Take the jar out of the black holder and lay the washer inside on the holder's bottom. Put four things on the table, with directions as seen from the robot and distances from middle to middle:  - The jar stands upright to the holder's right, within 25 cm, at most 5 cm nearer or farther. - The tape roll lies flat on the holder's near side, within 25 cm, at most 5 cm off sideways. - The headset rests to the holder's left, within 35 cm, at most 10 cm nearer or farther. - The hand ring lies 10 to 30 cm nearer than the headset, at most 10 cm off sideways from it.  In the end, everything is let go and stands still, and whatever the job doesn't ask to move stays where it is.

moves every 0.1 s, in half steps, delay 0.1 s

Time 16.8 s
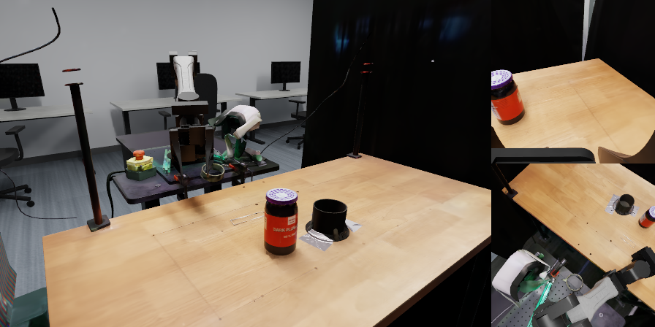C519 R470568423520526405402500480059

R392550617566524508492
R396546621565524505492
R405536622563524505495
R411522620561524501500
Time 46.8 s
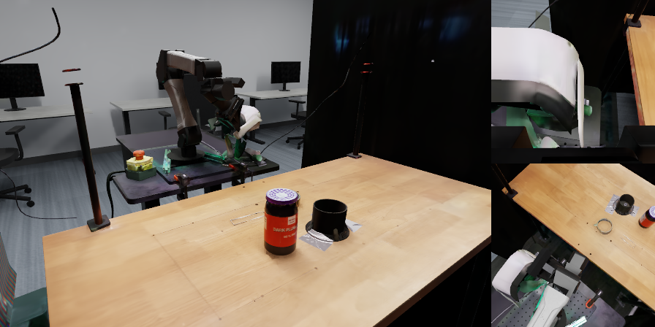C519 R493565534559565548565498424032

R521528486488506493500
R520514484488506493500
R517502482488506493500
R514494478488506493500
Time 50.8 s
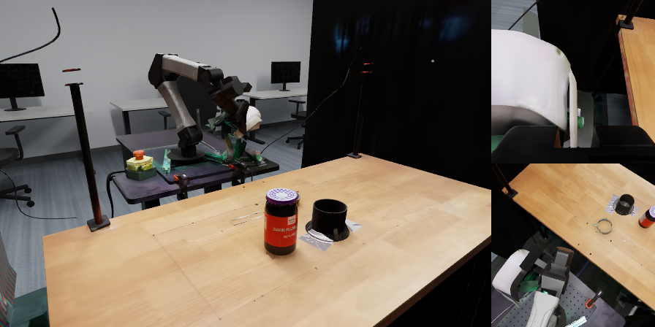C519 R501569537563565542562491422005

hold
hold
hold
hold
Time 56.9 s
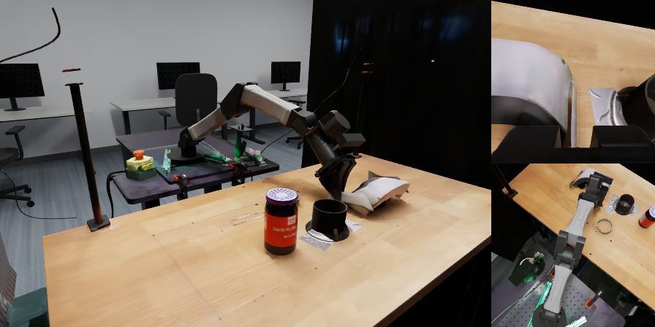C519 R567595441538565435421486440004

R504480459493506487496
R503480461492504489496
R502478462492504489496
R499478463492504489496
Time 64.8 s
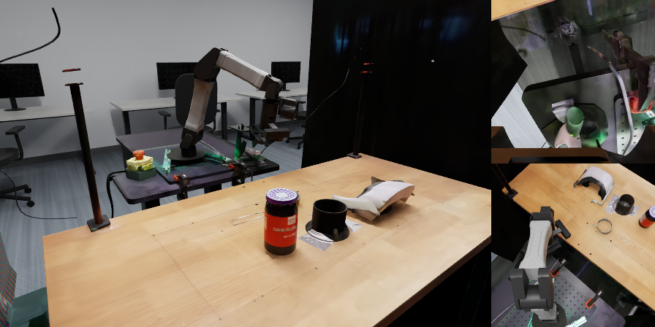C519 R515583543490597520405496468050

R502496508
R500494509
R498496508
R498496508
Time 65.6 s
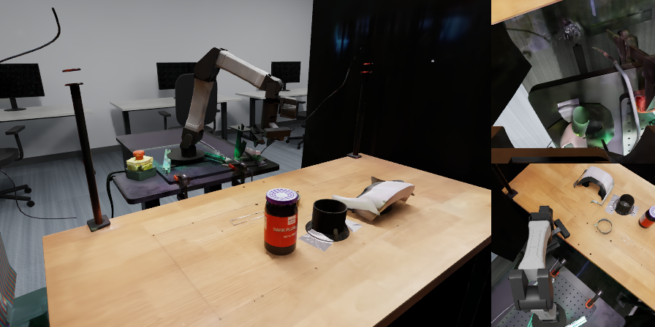C519 R517583544492598520405499470050

R496498500
hold
R490516506500490500500
R481534510500482500500
R475554514499476502500
R476568515500472500500
R491568509498478495500
R501566503497484494500
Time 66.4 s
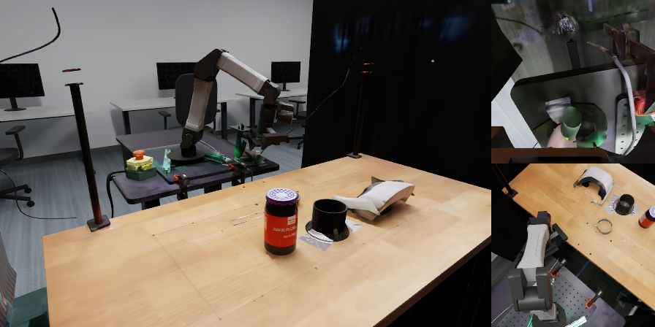C519 R512588547488597520407496463050

R507564499497490494500
R507566499497492496500
R505556498496494498500
R504546497
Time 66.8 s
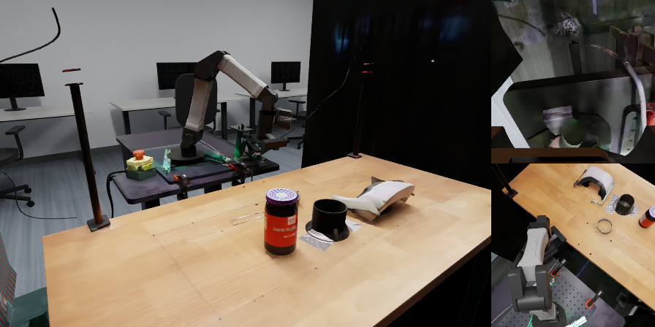C519 R511594548490597520409499459050

R503534495
R501532494
R498530495
R496530495500496504500
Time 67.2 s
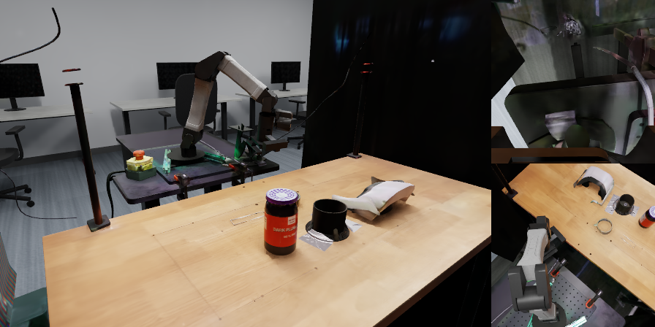C519 R512596548491598519409500458050

R496526495500496504460
R496516495498498504460
R498506495497498501463
R497502496497500501477
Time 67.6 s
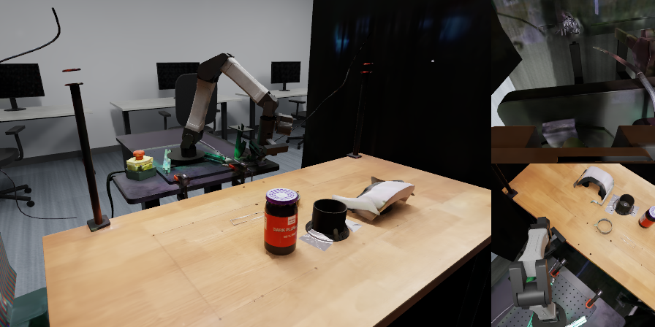C519 R512599548490597520410499457023

R497502496499500502478
R497502496499500502478
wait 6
R503478490
R508456481
R528434461
R547414441
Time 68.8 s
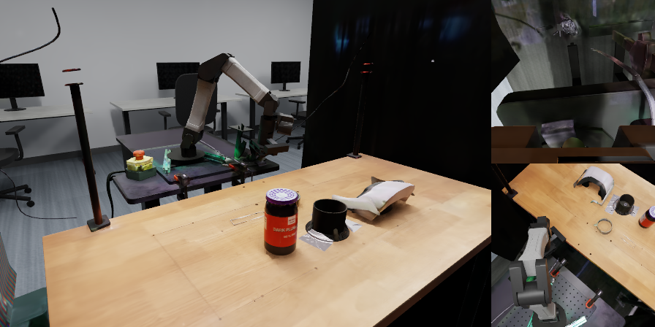C519 R512599547488598518410498456023

R561408419504506497490
R558412409504510500490
R546432418506524506490
R537448431508536506490
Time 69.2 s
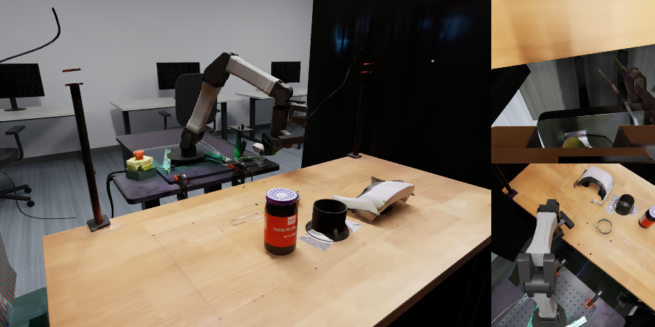C519 R526588531494599516409501460023

R530462453510544507490
R532468462510552507490
R537470465511558506490
R543470462511560501490
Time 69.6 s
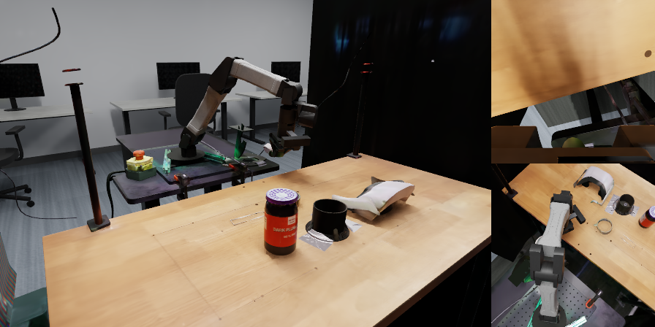C519 R532587520494598516403498477023

R545470458510562498490
R548468458511564497490
R550468457511564497490
R550466457512566495490
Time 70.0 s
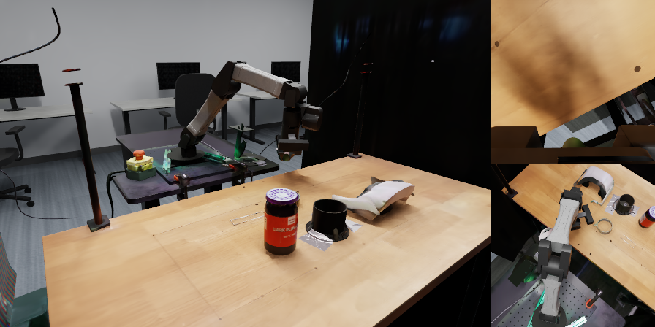C519 R537587511497599516400497500023

R550466454513566493490
R546466452513566493490
R546466448513564493490
R547466446513564493490
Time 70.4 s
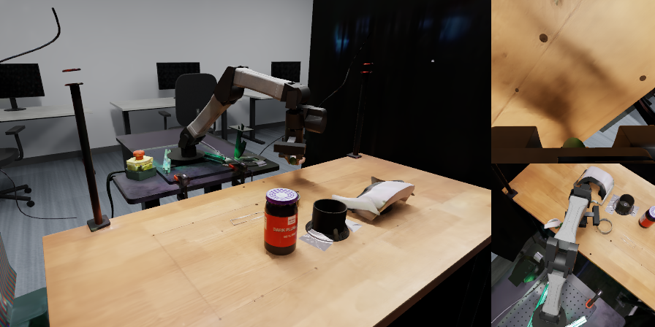C519 R544587499503599514405498532023

R541478449513562493490
R536488454513560493490
R525512475513544493490
R523532492512530491490
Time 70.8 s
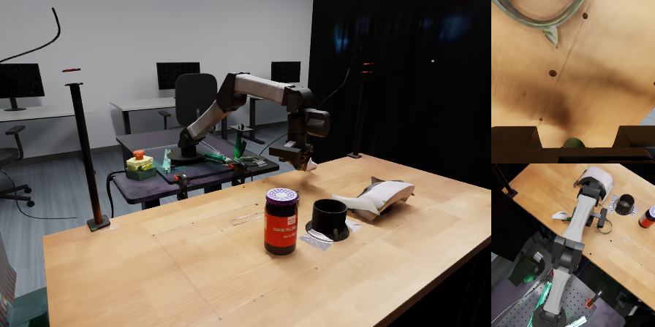C519 R548589490506599513416498554023

R523532503511518488490
R524524506509512487490
R528500499503508486490
R525496495498508487490
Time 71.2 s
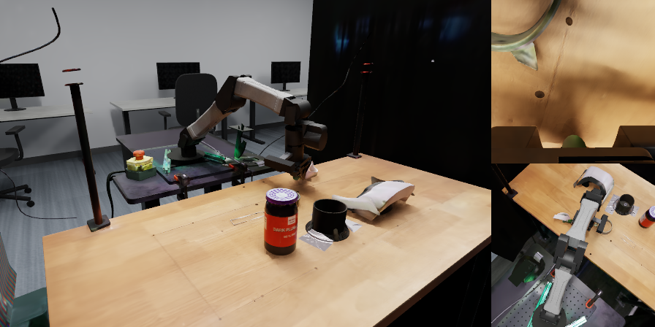C519 R548596489507598519422493562022

R525494495497506489490
R523492494496506491490
R522488496496506491490
R522488496496506491490
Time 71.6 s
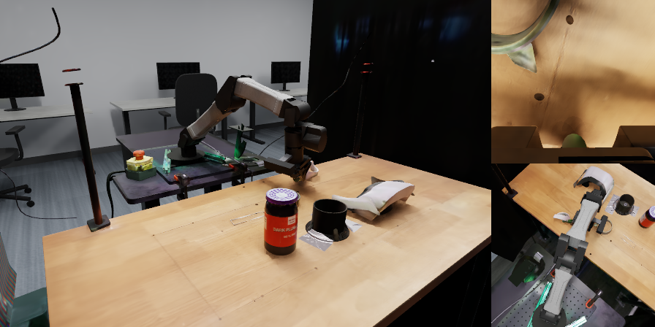C519 R548597489508598520422494562022

R521488495496506491526
R518486496497504494526
R515484497497504494525
R508482502499500497505
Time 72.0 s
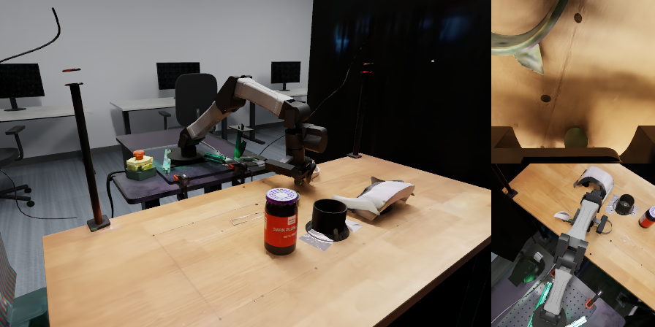C519 R550598488511598518424497565046

R502482505
R500482504
R498482504
R496484503
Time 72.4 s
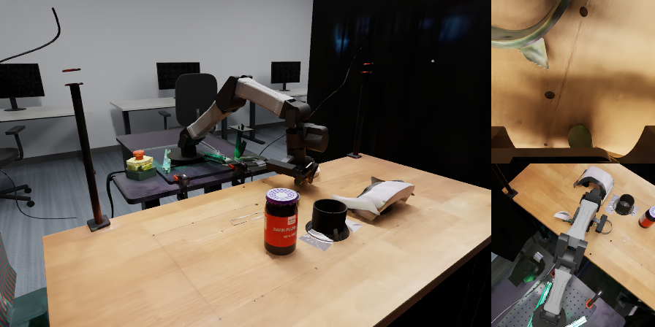C519 R551598488512598517424498565049

R494488503
R493492505
R495494502
R496496503
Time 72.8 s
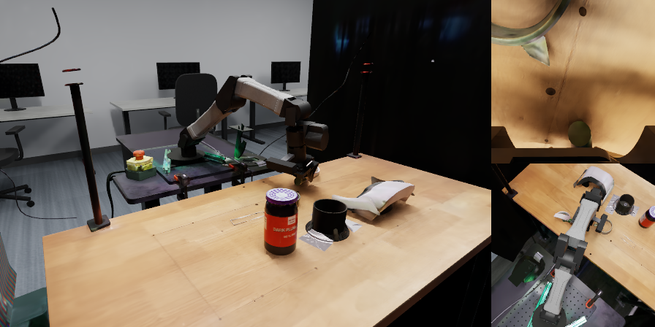C519 R551597488511598517424498565049

R497496501
R500496500
R501496498
hold
R501496498
R501496498
R501496498
hold
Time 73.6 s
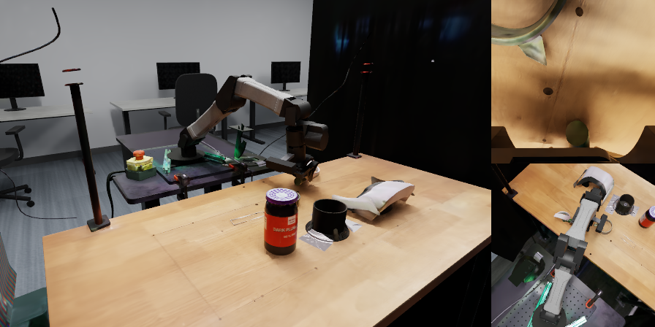C519 R551597489511598518424497565049

hold
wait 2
R500474500
R498446499499502497500
R488416505497502494500
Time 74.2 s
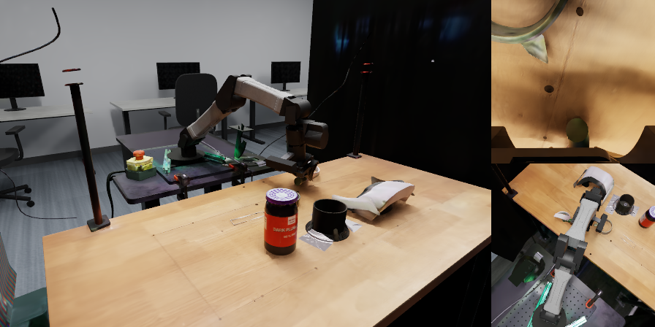C519 R551595489511598517424498564049

R477402513497502494500
R465404520496502491500
R456422522498502492500
R463470519
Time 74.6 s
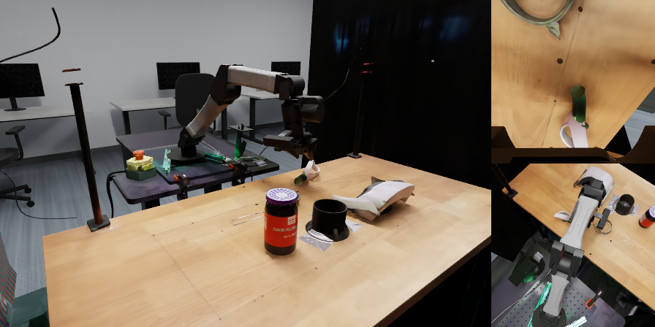C519 R549576490519598511424507564049

R482506508
R492530502509500505500
R495538502508500506500
R495538502508500506500
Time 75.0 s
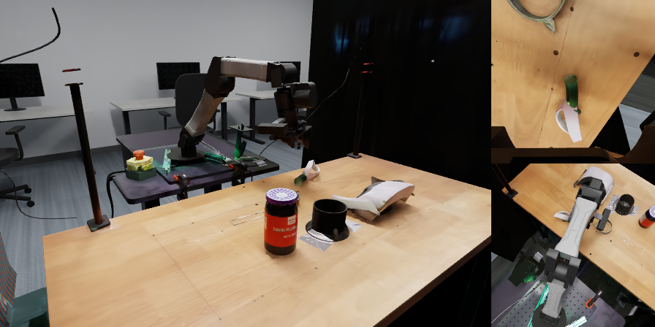C519 R547570492521597509424511564049

R495538502508502506500
R496534500509502505500
R499526497505502503500
R505520496
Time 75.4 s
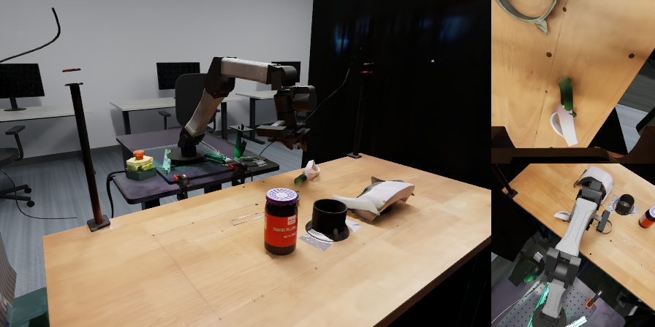C519 R546572493519598511423508564049

R505516496
R505514498
R503508499
hold
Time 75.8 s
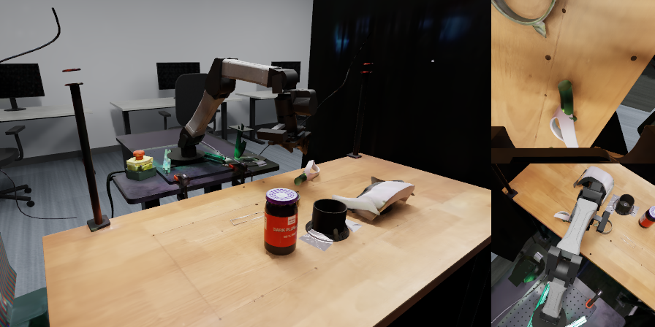C519 R546574492519598512423507564049

hold
R501496498
hold
hold
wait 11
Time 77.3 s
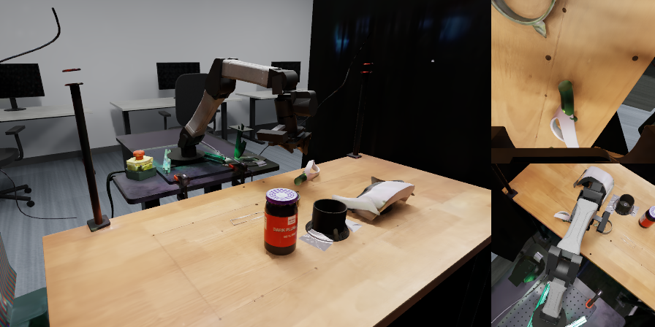C519 R546575492519597513424507564049

hold
hold
hold
hold
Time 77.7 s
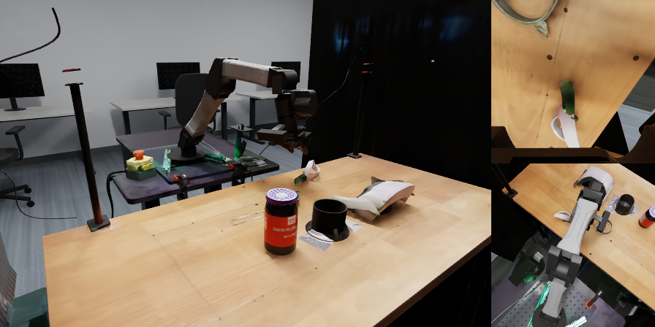C519 R546575492519597512424507564049

done
